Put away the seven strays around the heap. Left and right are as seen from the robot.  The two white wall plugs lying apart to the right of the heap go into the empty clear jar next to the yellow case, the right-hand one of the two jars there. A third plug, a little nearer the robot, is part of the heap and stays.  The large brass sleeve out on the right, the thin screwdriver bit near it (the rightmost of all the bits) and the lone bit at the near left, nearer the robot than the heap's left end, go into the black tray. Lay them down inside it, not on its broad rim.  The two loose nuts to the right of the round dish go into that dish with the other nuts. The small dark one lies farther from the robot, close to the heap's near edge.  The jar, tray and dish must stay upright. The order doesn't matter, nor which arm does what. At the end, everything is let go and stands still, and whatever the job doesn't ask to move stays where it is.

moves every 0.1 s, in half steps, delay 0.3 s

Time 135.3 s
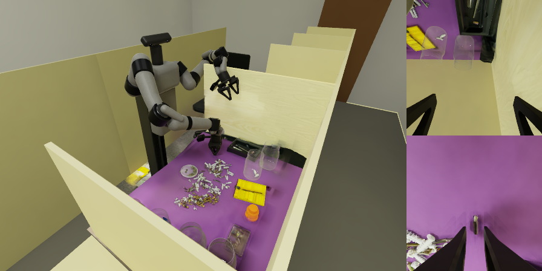C535 R518690479501600499526501596019e456598434 L543608503550582471554497584089e508584601

R499502501500500500481
R499500501500500500481
R499500501500500500493
hold
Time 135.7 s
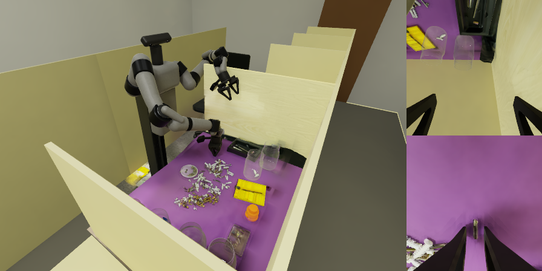C535 R518691479501600499527501596005e456599435 L543608503550582471554497584089e508584601

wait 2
R499490499
R499480499
R500454503
R501436496
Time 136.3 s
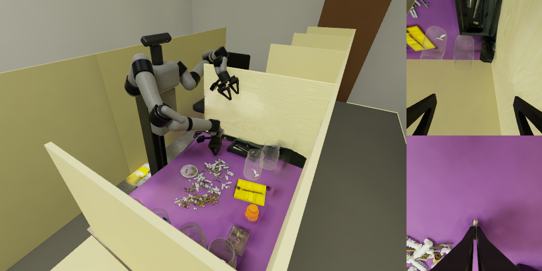C535 R518691479501600499527501596004e456598434 L543608503550582471554497584089e508584601

R506440492
R504458490
R506478492
R504488496
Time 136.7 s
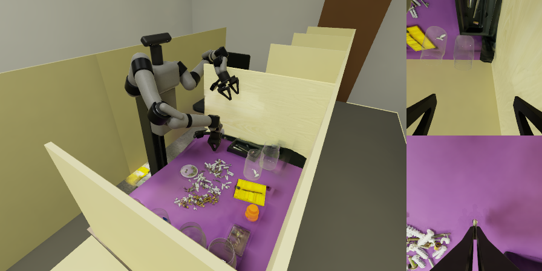C535 R517682481500600500525500597004e455595433 L543608503550582471554497584089e508584601

R506492497
R506492497
R506492497
R506492497
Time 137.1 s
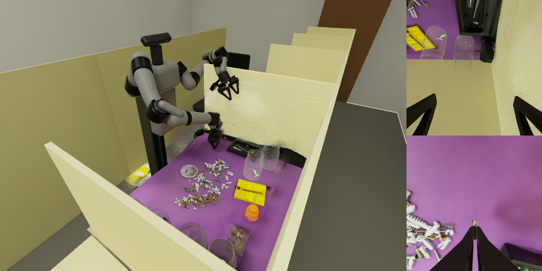C535 R517680481500600500526500597004e455592432 L543608503550582471554497584089e508584601

R504494499
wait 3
R513494499501504496497
R527488499501508493497
R561482499503520489497
R588478501504528484497
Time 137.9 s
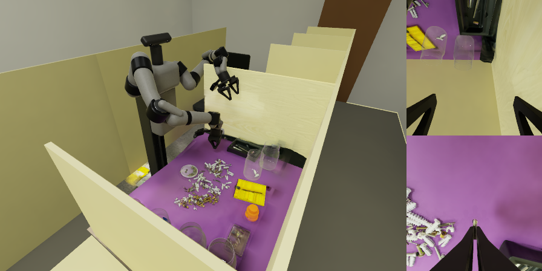C535 R518679480501600500527500596004e455592432 L543608503550582471554497584089e508584601

R617486503507536479497
R627496510507538476497
R631508511507540476497
R634506514509540475497
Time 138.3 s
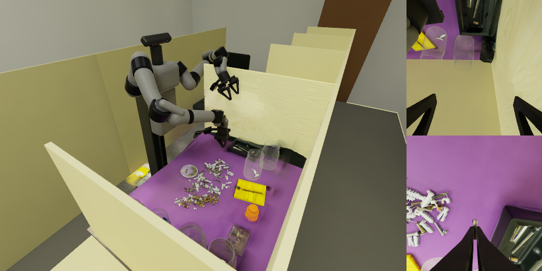C535 R535674478513599500545494589004e458594435 L543608503550582471554497584089e508584601

R623508517509536477497
R609514519509530480497
R569536519504516487497
R539552517503506494497
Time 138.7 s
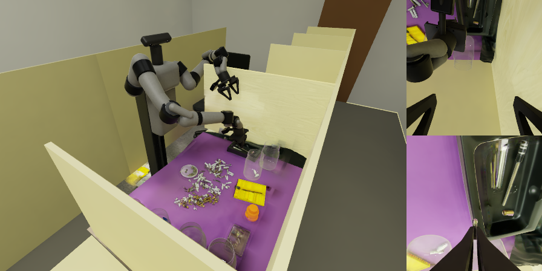C535 R562675477529596497567481572004e467600444 L543608503550582471554497584089e508584601

R515552516
R507544510
R504528513
R503520514
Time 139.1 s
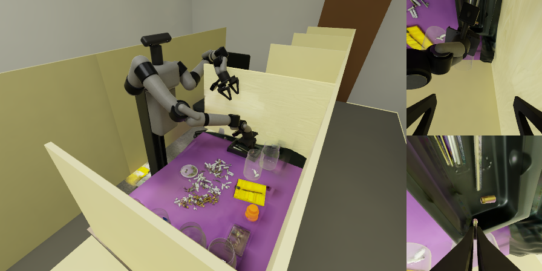C535 R572683477534594495573477565004e474604454 L543608503550582471554497584089e508584601

R500512511501496499514
R500508508500498500511
R500504506500498500509
R500504506
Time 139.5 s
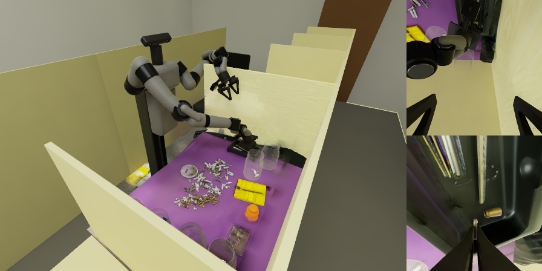C535 R573687478535594496572476565005e475605457 L543608503550582471554497584089e508584601

R499504504
R499504504
R500502506
hold
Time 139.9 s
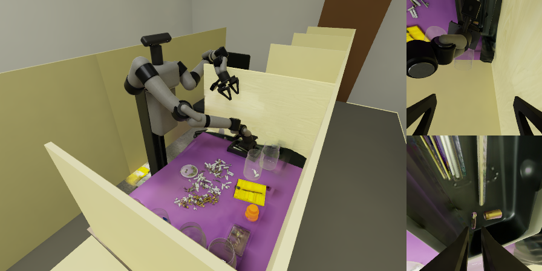C535 R573687478535594496572476565014e475605457 L543608503550582471554497584089e508584601

hold
hold
hold
hold
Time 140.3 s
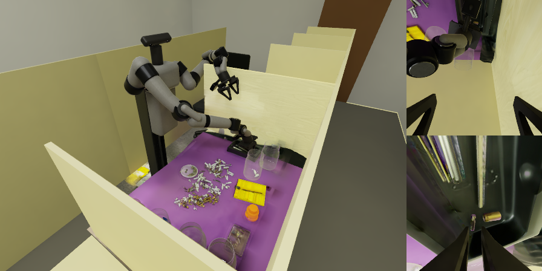C535 R573687479535594497571476566014e475606457 L543608503550582471554497584089e508584601

R500488500
R500474500
R499454501
R496442493
R478440480
R463442474496504501500
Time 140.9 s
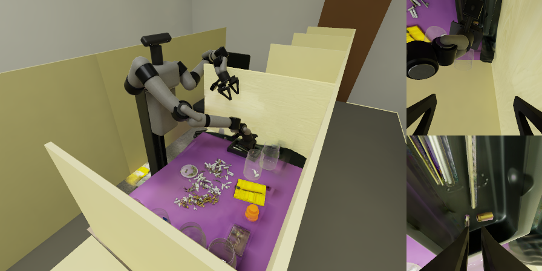C535 R573683481535594499571474566014e474605455 L543608503550582471554497584089e508584601

R430468448493508504500
R405490428489510506500
R379506411487512510500
R371506403487514510500
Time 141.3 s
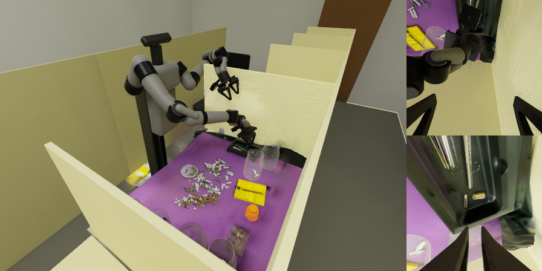C535 R567670479536593497571474565014e467601445 L543608503550582471554497584089e508584601

R372506398487514507507
R382500391489514506507
R388504386489514506500
R394506383489514506500
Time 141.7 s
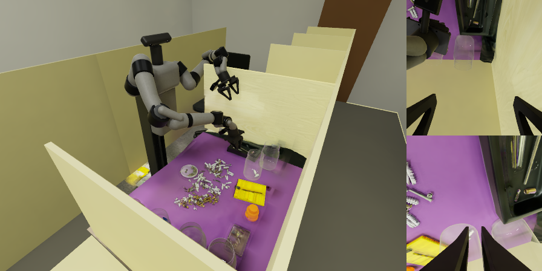C535 R544671463532594488577482562016e450596431 L543608503550582471554497584089e508584601

R399506380489512506500
R405504377489512506500
R405504375487512507500
R405504380489512506500
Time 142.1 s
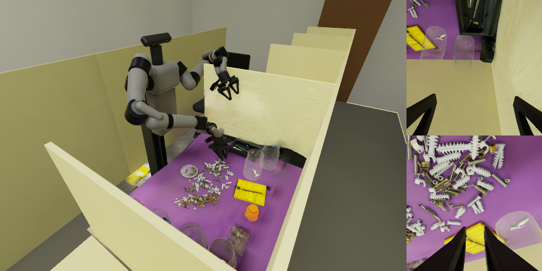C535 R523672442527594479582489556020e433587423 L543608503550582471554497584089e508584601

R405504383490510507500
R405504383490510507500
R405504380489512506500
R401506376489514506500
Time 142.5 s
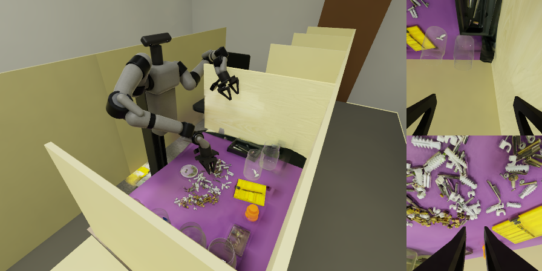C535 R506673418522593471586495551020e419579421 L543608503550582471554497584089e508584601

R398508382490512507500
R398508387490512507500
R396508397489512506500
R393508406489512506500
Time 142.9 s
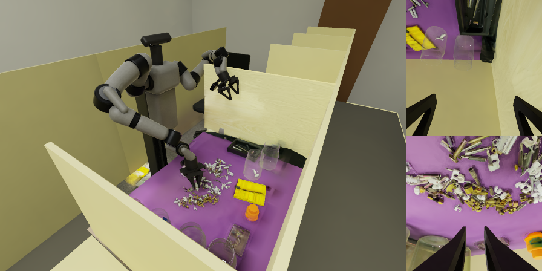C535 R489674395517591463590501545020e410573421 L543608503550582471554497584089e508584601

R410520428494510506500
R430528446497506506500
R466532469
R492534483
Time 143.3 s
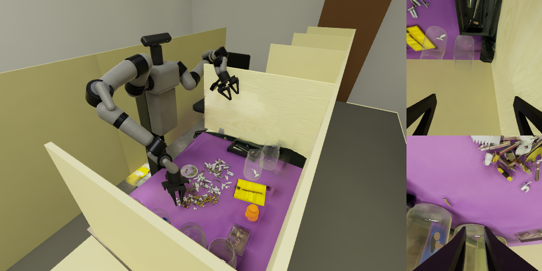C535 R470674375512588455593506537020e405571422 L543608503550582471554497584089e508584601

R509520494
R507508501
hold
hold
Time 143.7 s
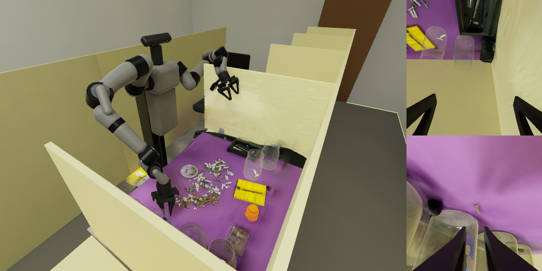C535 R465680370510588454593508536020e405573422 L543608503550582471554497584089e508584601

hold
R500510494
R500522489
R502536484
R503544486
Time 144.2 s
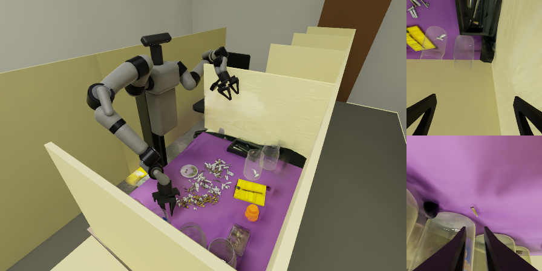C535 R466681369510588454593508536020e406575422 L543608503550582471554497584089e508584601

R506540489
R504532493
R504522496
R504514496
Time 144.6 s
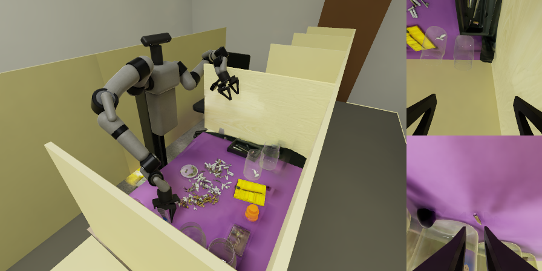C535 R466688365510588454593508536020e409579421 L543608503550582471554497584089e508584601

R503508500
R501504501
R501504504500500500480
R501504504500500500480
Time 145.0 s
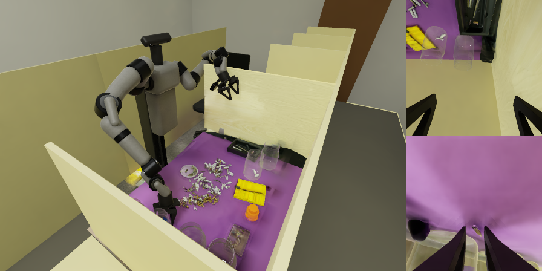C535 R466690364510588454593508536020e411582420 L543608503550582471554497584089e508584601

R500504503500500500493
R500504503
R500504503
hold
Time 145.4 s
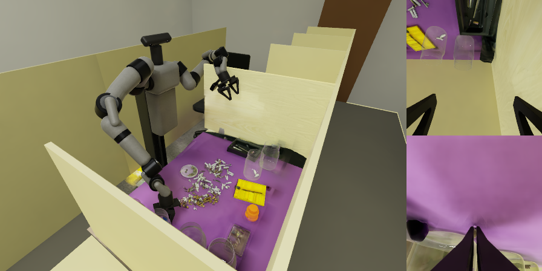C535 R466691364510588454593508536003e411582420 L543608503550582471554497584089e508584601

R499492507
R498482513
R497460523
R486442525
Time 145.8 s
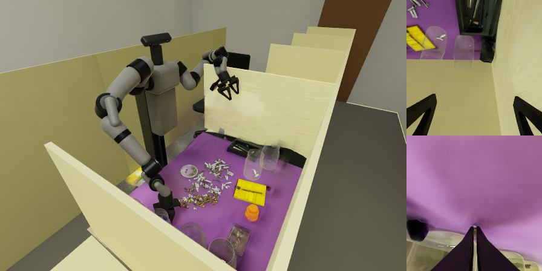C535 R467690364511588454593508536003e410581421 L543608503550582471554497584089e508584601

R489440511
R490454501
R492480500
R491494503
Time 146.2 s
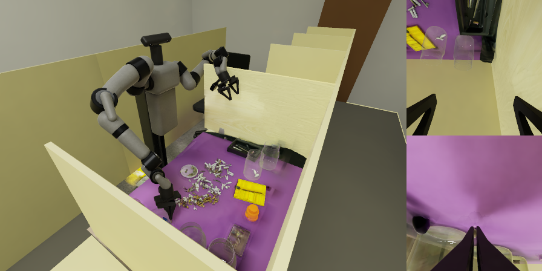C535 R467683371512589455592507538003e407577421 L543608503550582471554497584089e508584601

R494498500
R493498501
R493498499
R493500501
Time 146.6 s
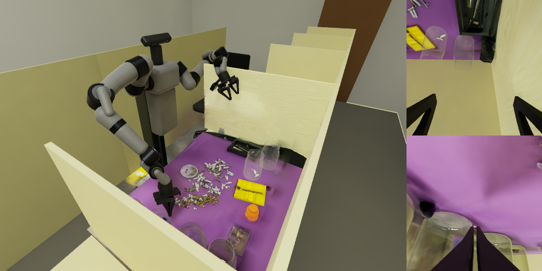C535 R467681371512588454592507538003e405574422 L543608503550582471554497584089e508584601

R494500500
R496500499
hold
hold
R507494510
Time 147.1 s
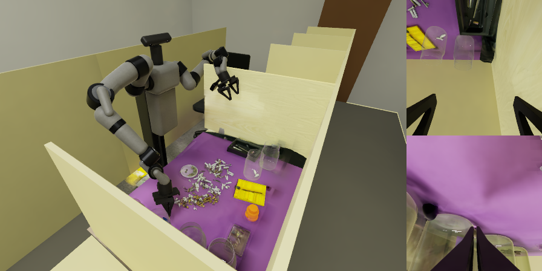C535 R466681371511589455593508537003e405573422 L543608503550582471554497584089e508584601

R515490521503498500498
R538480550506494497498
R553472568506494497498
R573472594507490496498
R585474601509490494498
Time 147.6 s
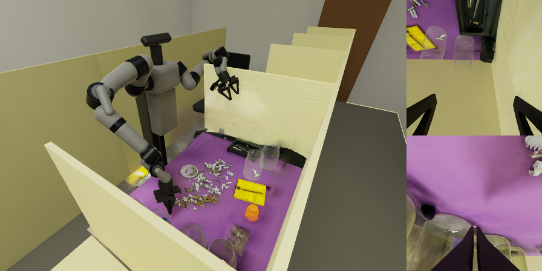C535 R468679375511589456592507538003e405572422 L543608503550582471554497584089e508584601

R592484608510490493498
R599492613510488493498
R597500613511486494498
R595500611511488494498
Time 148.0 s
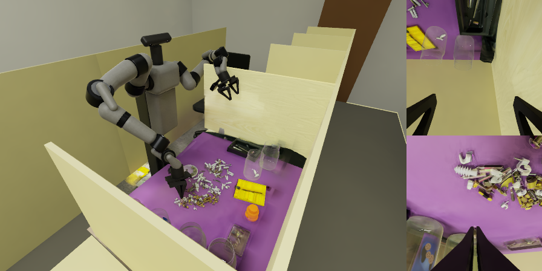C535 R482674394515591462590503543003e407571422 L543608503550582471554497584089e508584601

R598498611510488493498
R599498616510488493498
R601496614510488493498
R601496617511488494498
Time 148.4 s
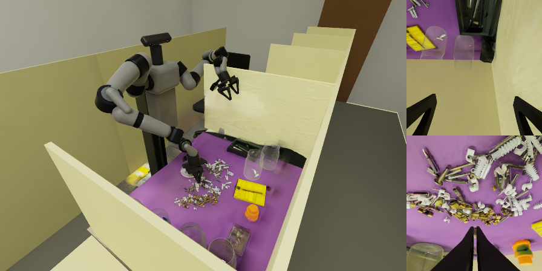C535 R500675415520593470587497550003e416577421 L543608503550582471554497584089e508584601

R598498617511488494498
R599498613510490493498
R598500608511490494498
R599500610511490494498
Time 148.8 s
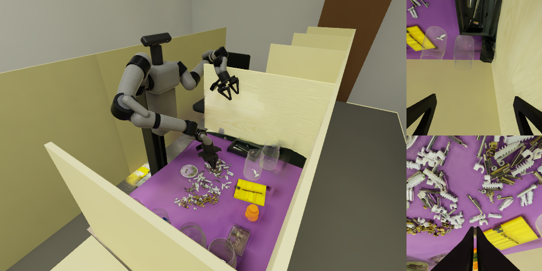C535 R519674437526594478582491556003e430585422 L543608503550582471554497584089e508584601

R602498610511490494498
R602500613511488494498
R604500611511488494498
R605500610511488494498
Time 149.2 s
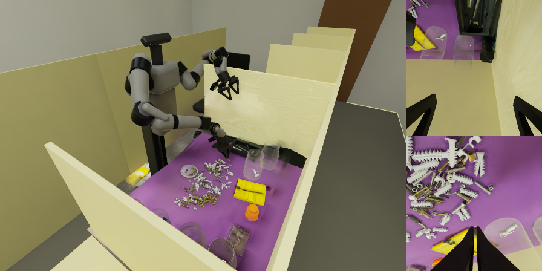C535 R537674457530594486579484560003e446594428 L543608503550582471554497584089e508584601

R597504599510488493498
R587508589510490493498
R559530557507494496498
R538544533
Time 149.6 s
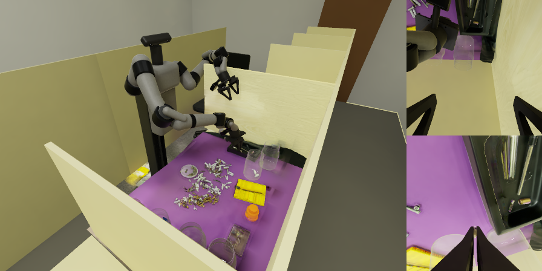C535 R557676476532594494574479564003e461602439 L543608503550582471554497584089e508584601

R517546517
R510540504
R508524503
R508516506
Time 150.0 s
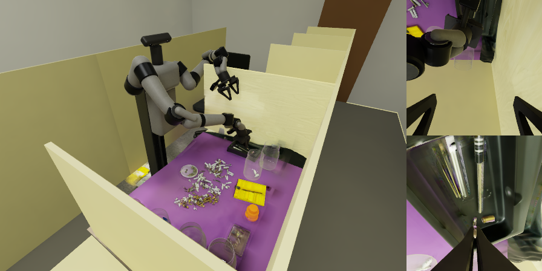C535 R565683484534594498572476566003e469606449 L543608503550582471554497584089e508584601

R507506510503498497514
R507500507503498497512
R506498503501500499509
R506498500
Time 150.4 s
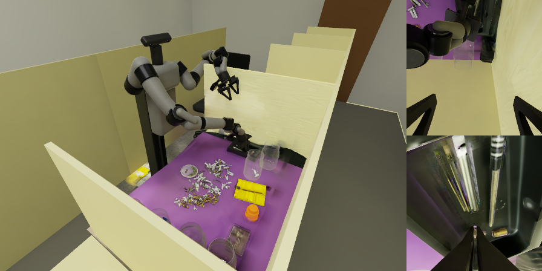C535 R565688483534594498572476565004e470608451 L543608503550582471554497584089e508584601

R506498500
R506498500
R504498501
hold
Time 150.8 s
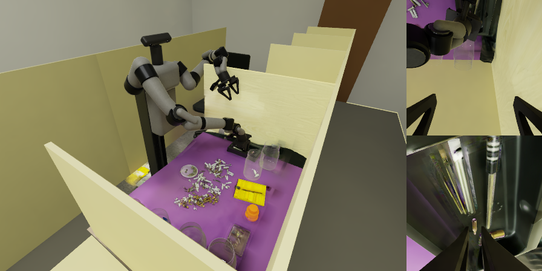C535 R565688483534594498572476565013e470608452 L543608503550582471554497584089e508584601

hold
hold
hold
hold
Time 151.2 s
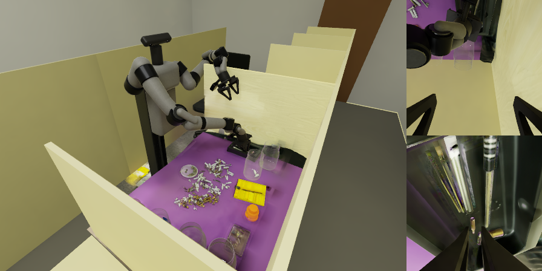C535 R565688484534594498572475565013e470608452 L543608503550582471554497584089e508584601

R500488500
R500476500
R499458501
R496450496
R487428487
R477414488
R462414487497500500527
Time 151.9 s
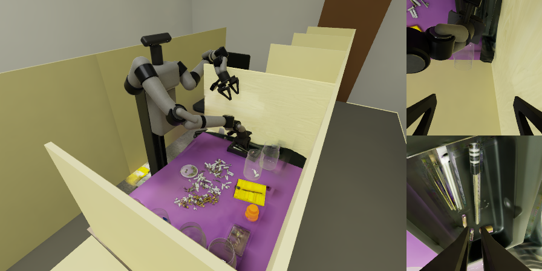C535 R565681486535594500570474566013e469606449 L543608503550582471554497584089e508584601

R448428484497500500527
R452456477496502501516
R462480481
R477494488
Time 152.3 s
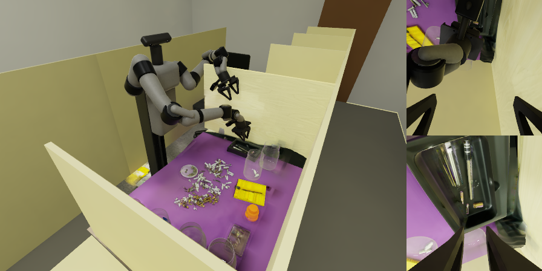C535 R560664486536593501570472566038e465600442 L543608503550582471554497584089e508584601

R487500496
R493504496
R493504499
R493504499
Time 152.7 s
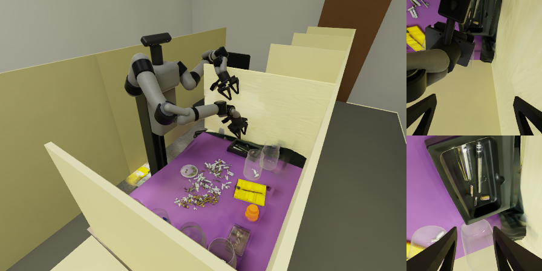C535 R556661484536593499570473566040e461597437 L543608503550582471554497584089e508584601

R493504499
R496502499
hold
hold
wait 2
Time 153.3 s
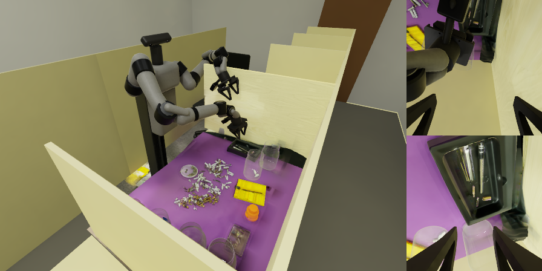C535 R555661484535594499571474566040e461597437 L543608503550582471554497584089e508584601

hold
hold
hold
hold
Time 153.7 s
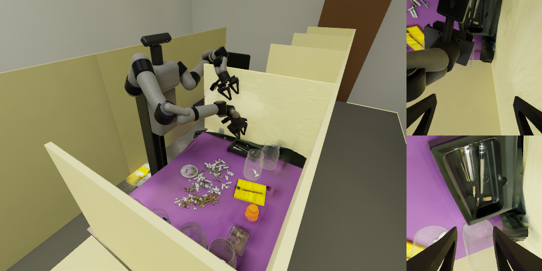C535 R555661484535594499571474566040e461597437 L543608503550582471554497584089e508584601

hold
hold
hold
hold
